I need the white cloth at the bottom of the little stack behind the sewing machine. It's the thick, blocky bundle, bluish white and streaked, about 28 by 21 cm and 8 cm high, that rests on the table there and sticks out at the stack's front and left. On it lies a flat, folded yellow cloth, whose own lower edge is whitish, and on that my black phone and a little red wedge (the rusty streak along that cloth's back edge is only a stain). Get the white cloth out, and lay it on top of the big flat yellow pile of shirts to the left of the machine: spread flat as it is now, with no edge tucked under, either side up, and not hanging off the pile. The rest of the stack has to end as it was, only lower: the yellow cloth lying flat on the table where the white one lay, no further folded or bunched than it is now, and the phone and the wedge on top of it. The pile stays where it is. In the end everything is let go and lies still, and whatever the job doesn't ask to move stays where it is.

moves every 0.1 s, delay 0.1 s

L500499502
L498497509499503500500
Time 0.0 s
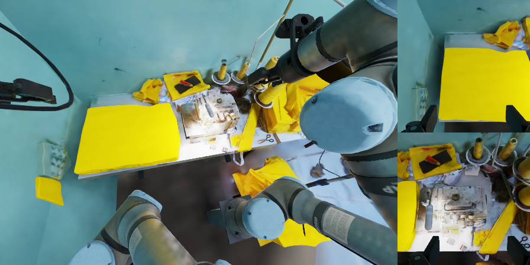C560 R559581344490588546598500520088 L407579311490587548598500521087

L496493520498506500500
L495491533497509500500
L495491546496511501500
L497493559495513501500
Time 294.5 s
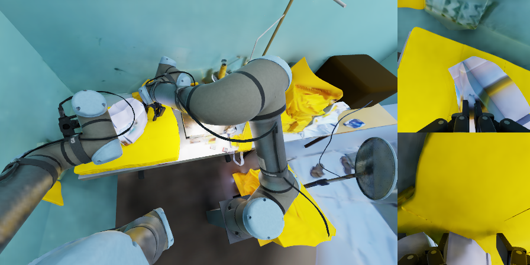C560 R447674369466582454581500441064 L403652328457589516460465585009

R501500500 L502499499
R501500499 L502499499499499500491
R502500499 L502500499499499499491
L502500499
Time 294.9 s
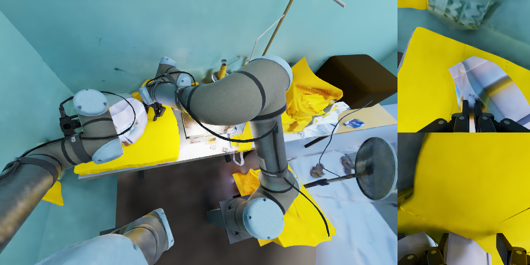C560 R448674369466582454581500441064 L404652327457589514459467585009

R501500499 L502500499499499499491
R501500499 L502499499
R502500499 L503499498498499499491
L503499498
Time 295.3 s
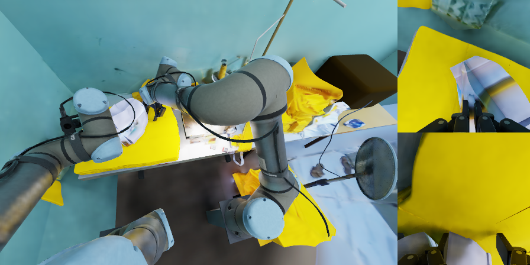C560 R448674368466582454581500441064 L405652327458590513458468585009

R502500499 L502499499
L501500499500499500491
L501500499
hold
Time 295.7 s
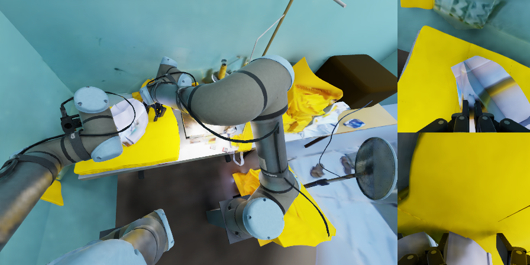C560 R449674368466582454581500441064 L406652326458590511457469585009

hold
hold
L500499500500500500514
L500500500500500500511
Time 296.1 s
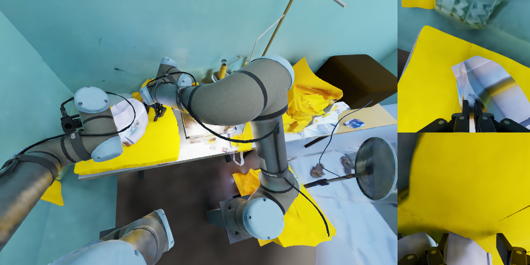C560 R449674368466582454581500441064 L406652326458590511457469585009

L500500500500500500511
hold
hold
hold
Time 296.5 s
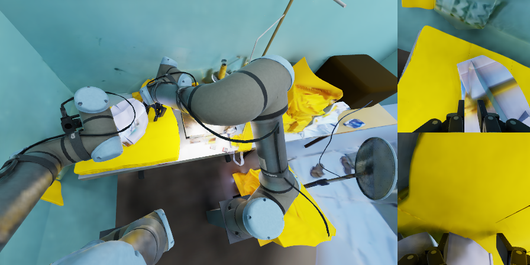C560 R449674368466582454581500441064 L406652326458590511457469585020

hold
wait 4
L501494500499497496500
L502488499498494493500
L502484499498492490500
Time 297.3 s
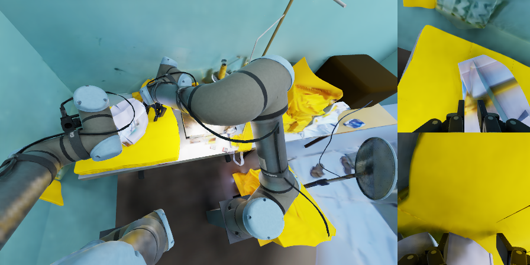C560 R449674368466582454581500441064 L406650326462592509453472584020

L502484499499491490500
L501484501499491489500
L500485502499492491500
L498488506499492491500
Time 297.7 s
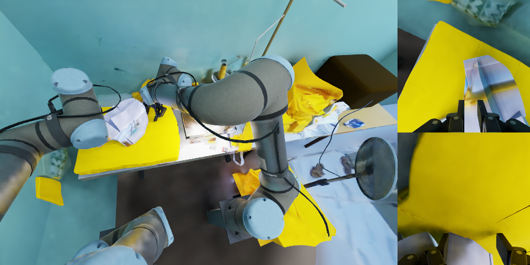C560 R449674368466582454581500441064 L407644326473596504441481578020

L497490509499492491500
L496490511498491490500
L496492512498492491500
L495494513499493492500
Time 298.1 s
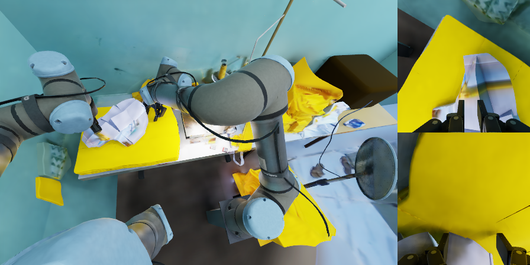C560 R449674368466582454581500441064 L406640330484599499432490572020

L495496513499494492500
L496496512499494493500
L496499511499495494489
L497501510499496496489
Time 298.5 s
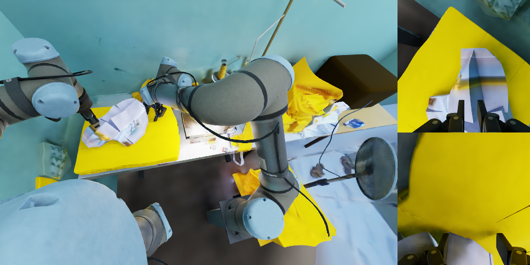C560 R449674368466582454581500441064 L404639335493600498426496567019

L496502509499497497491
L497501509500497497500
L498501508500497497500
L498500507500497497500
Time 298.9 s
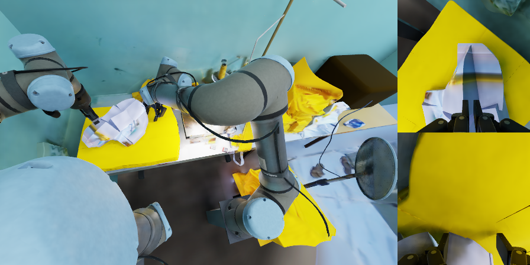C560 R449674368466582454581500441064 L403640338497600497424500564010

L498500505
L498501504500499498490
L498502504499499498490
L498502504499499498491
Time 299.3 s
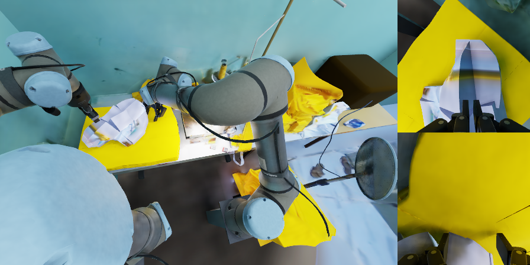C560 R449674368466582454581500441064 L403640340500600497422502563000

L498502504
L499502504500499499500
L499501504
L499501503500498499500
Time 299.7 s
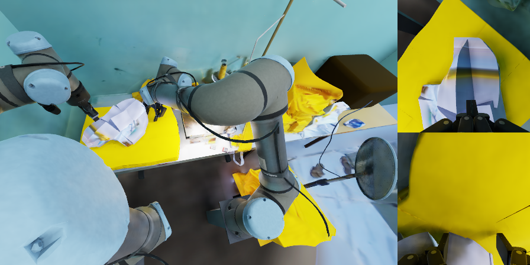C560 R449674368466582454581500441064 L402641342501600496422503562000

L499501502
L499501502
L498501503500499499500
L499501503
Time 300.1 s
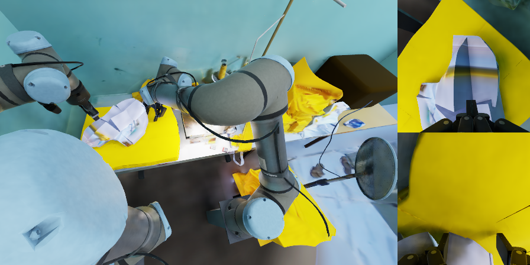C560 R449674368466582454581500441064 L402641343502600496421504561000

L499501502
L499501502500499499500
L499501502
L499501502
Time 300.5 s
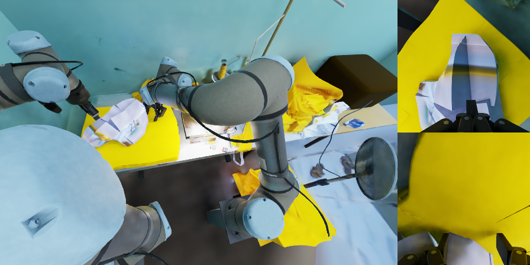C560 R449674368466582454581500441064 L402641344503600496421505561000

L499501502500499499500
L499501503
L499501502
hold
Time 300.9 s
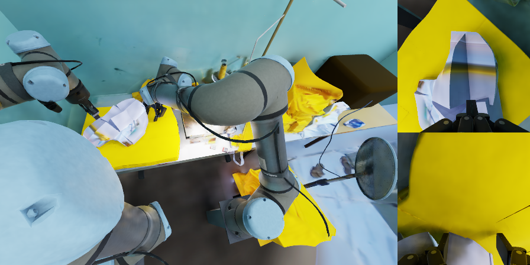C560 R449674368466582454581500441064 L402642344504600496420505560000

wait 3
L499506500
L499512501500500499500
R500500500500501500500 L499517500
L499512500
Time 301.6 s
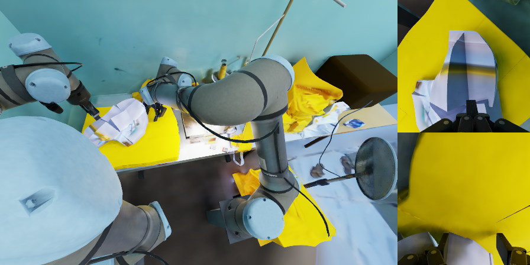C560 R449674368466582454580500441064 L401645345505600496420506560000

L499512499501500501500
L498513500502500503500
L497517500503500504500
L498510500502500503500
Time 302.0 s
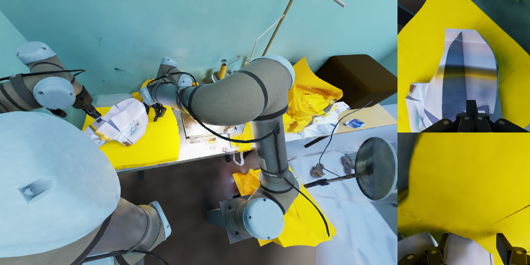C560 R449674368466582454580500440064 L400650345502600499420502560000

L500511500
L501512499
L502514499
L502511499
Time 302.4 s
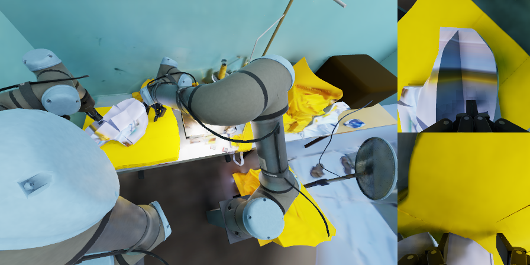C560 R449674368466582454580500440064 L400654345501600500420501560000

L503507498
L504506496
R502500499 L507503495
R504500498501499500500 L508500495
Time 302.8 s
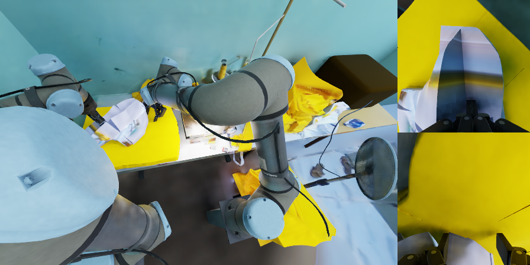C560 R449674368466582454580500440064 L401656344501600499420501560000

R505500497 L509499495
R505500498 L509499494
R504500498 L508499495
R504500498500499499500 L507499496
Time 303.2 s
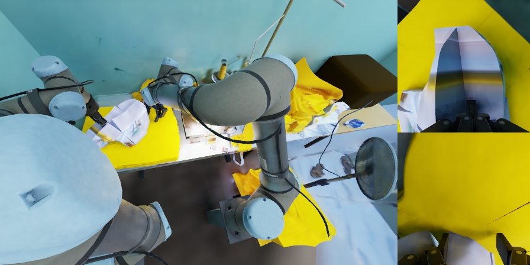C560 R450674367466582454580500441064 L404656342501600499420501560000

R504501498 L506500496
R504501498501499499500 L506500496
R503500498 L505500496
R504500498 L505500497
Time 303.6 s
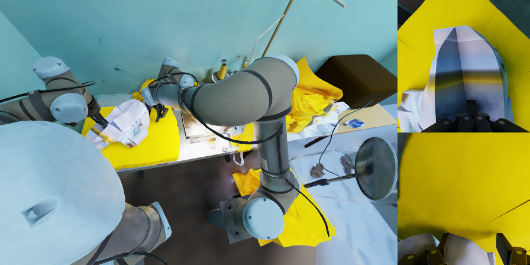C560 R452674367467583455581500441064 L405656341501600500420501560000

R504501498500499500500 L505500497
R504501498 L505501498
R504501498 L505501498
R504500498500499499500 L504501498
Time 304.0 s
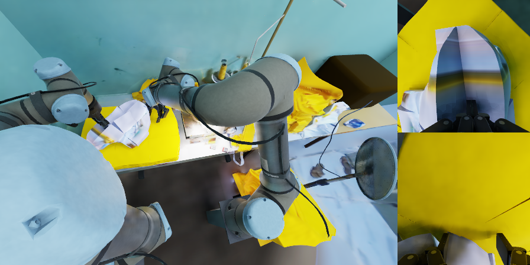C560 R453674366467583455581500442064 L406656341501600500420501560000

R503500498 L504500498
R503500498 L504500498
L503500499
R502500499 L503501498
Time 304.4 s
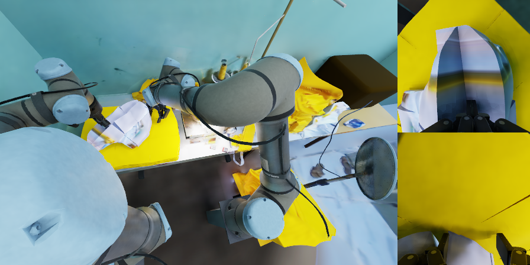C560 R454674366468583454582500443064 L407656340501600500420501560000

R502500499501499500500 L503501498
R503500498 L504501498
R503500498 L504501498
R502501498 L504501498
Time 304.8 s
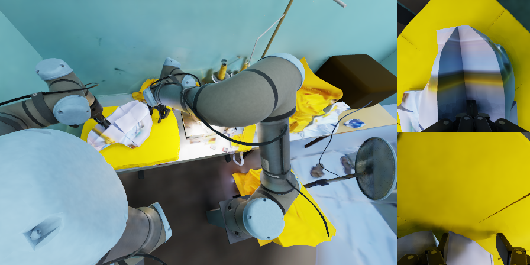C560 R455674366469584455582500443064 L408656340501600500420501560000

R502500498 L504501498
R502500498500499500500 L504501499
R503500498 L504501499
R502500499 L503501499
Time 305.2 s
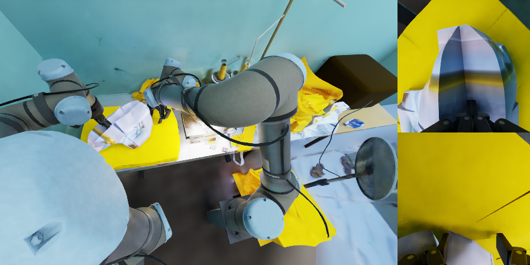C560 R455674365469584455583500444064 L408656340500600500420501560000

L502501499
L502500499
L502500499
L501500499
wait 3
R505500498501498499500 L505501498
R511500496502497498500 L509501496
R515500494502497498500 L513501495
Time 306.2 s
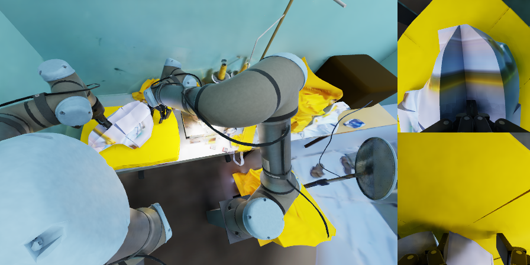C560 R457674364471584455584500445064 L411656339501600499420501560000

R515500494501497499500 L512501496
R514500495501497499500 L513500498
R515501496501497499500 L513500498
R514501497 L512500498
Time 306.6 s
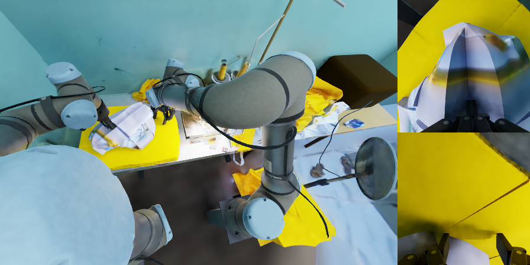C560 R463674362474586455586500449064 L415656337501600499420501560000

R513501498 L510501498
R510500499 L508500499
R509500500 L508500499
R509499504 L504494500
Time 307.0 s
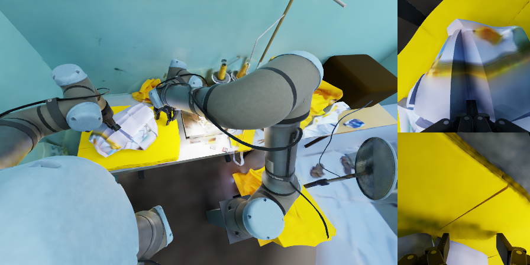C560 R466674362474586455586500449064 L419657336501600499420501560000

R511498507 L501488501
R507498507 L499488502
R506496507 L498488503
R506493509 L498487502
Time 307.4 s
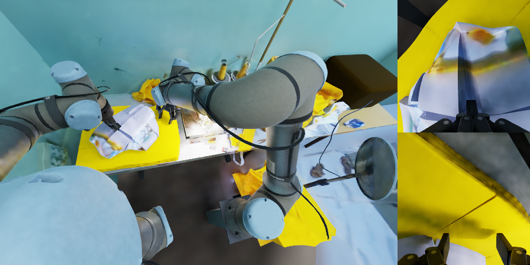C560 R469673364474586455586500449064 L419654336501600499420501560000

R507494509 L498487502
R504490507501500500490 L498489502
R502488505501500500490 L497490503
R501484505501500500491 L496489503
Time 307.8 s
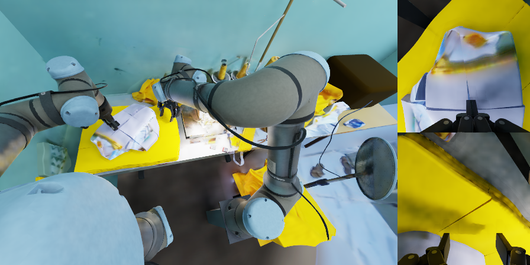C560 R471669367474586456586500449054 L419650337501600499420501560000

R501484505 L495489503
R501484504 L495489503
R501488503 L496491503
R500488503500500500487 L496493503
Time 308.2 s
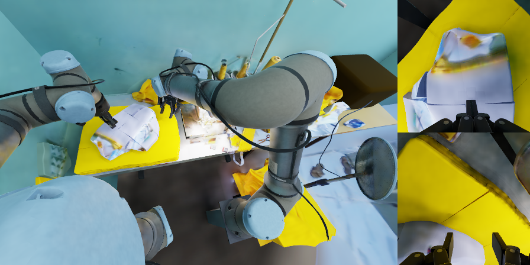C560 R471664368474586456586500449054 L418647337501600499420501560000

R498486502500501500487 L494494503
R497483502500501499489 L493493504
R497484501500502499500 L493493504
R497484502 L494494504
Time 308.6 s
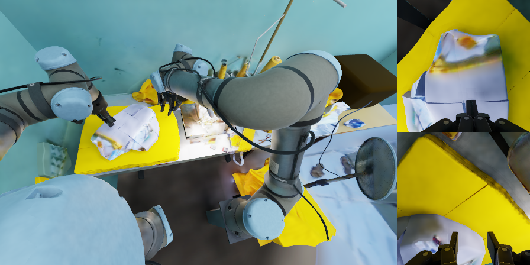C560 R471658369474586456586499448042 L417645338501600499420501560000

R497484502501502500500 L493494503
R498489501 L495496502
R497490500501501500484 L495497502
R496489499500501500484 L494498503
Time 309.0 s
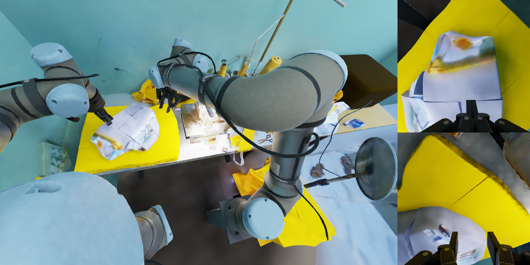C560 R470654369473587458585500447041 L415644338501600499420501560000

R494485499500502499486 L493498504
R494485500501502499500 L493498504
R494485500501502499500 L493498503
R494485500501502500500 L492498503
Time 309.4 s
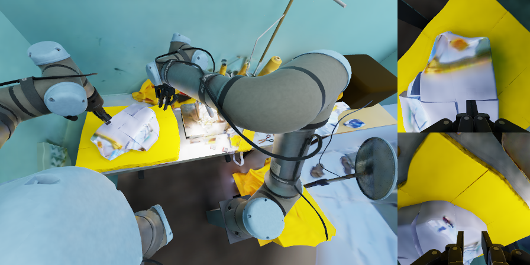C560 R468648369473587459583499445027 L413643339501600499420501560000

R494486499 L493498503
R491487499501502500488 L492498504
R489488500501503499488 L492498504
R487489501501503499488 L490498504
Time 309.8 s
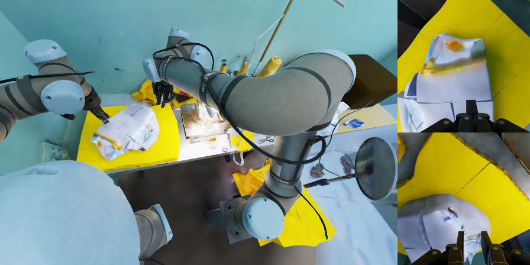C560 R465643368473588460582500443015 L411643340501600499420501560000

R488489501 L491499504
R488489500501502500500 L490499504
R491492500 L492499504
R488496501 L495498503
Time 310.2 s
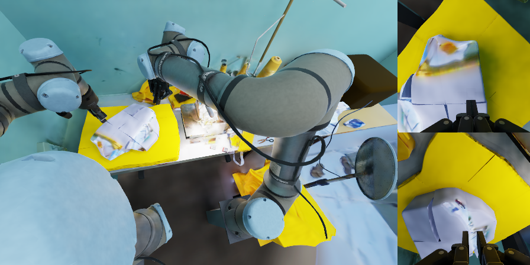C560 R461640368472588462580500440014 L408643341501600499420501560000

R486498501500501499500 L498499502
R483500501 L498499501
R484501501500502499500 L498499501
R484501502 L498499501
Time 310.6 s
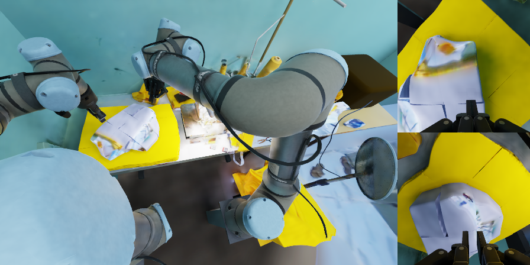C560 R456638369472588463579500439014 L408643341501600499420501560000

R486501501
R485502502500501500491
R485504501500501499491
R483504502500501500492
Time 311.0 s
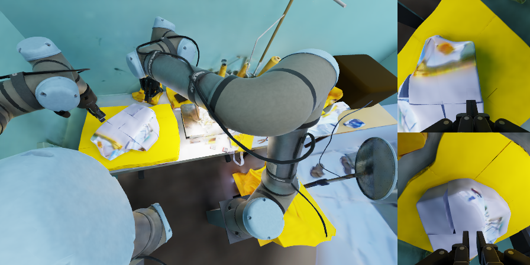C560 R450638369471589463578500438005 L408642342501600499420501560000

R484504501500501499500
R484504501
R485504501
R487504502500501500495
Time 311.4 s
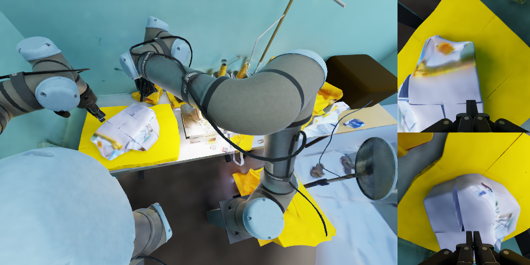C560 R445639369472589464578499437005 L408642342501600499420501560000

R492503501500501500514
R492503501500501500496
R492503501
R490503501500501500486
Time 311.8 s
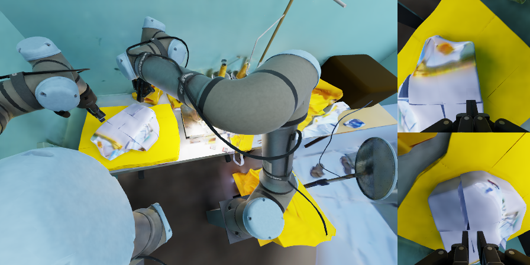C560 R442639370471589464577500437001 L408642342501600499420501560000

R491503501
R492503501
R492503501
R493503501
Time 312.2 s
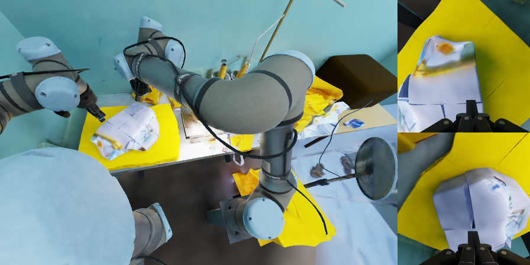C560 R439639370471589465577500436001 L408642342501600499420501560000

R494503500
R495503500500501499500
R495503500
R495503501
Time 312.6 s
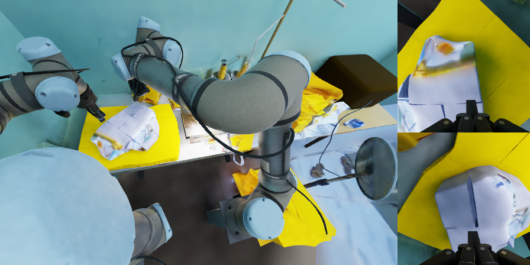C560 R437640370471589465576500435001 L408642342501600499420501560000

R496503501
R496503501
R496503501
R496503500
